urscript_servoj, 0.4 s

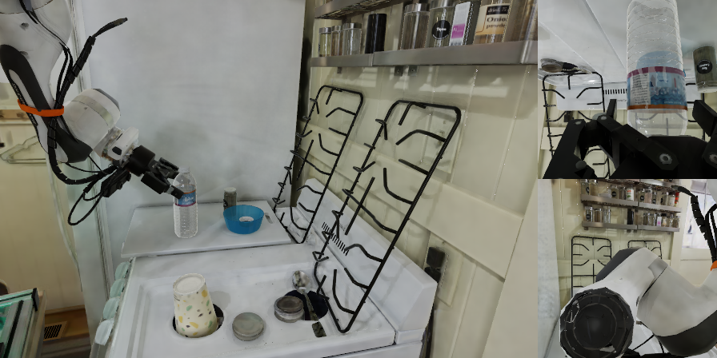R joints -11 7 63 -141 -83 120 136, 446 283 170, 76 -34 -56, 41 91 1, 87. Camera 258 -541 488, 45 84 -32, 89 -46 5
servoj([-0.1932, 0.1256, 1.0925, -2.4532, -1.4447, 2.0955, 2.3816])
rq_move(0)

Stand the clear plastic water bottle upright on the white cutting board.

servoj([-0.2028, 0.0246, 1.1175, -2.4640, -1.3488, 2.1450, 2.3305])
rq_move(1)
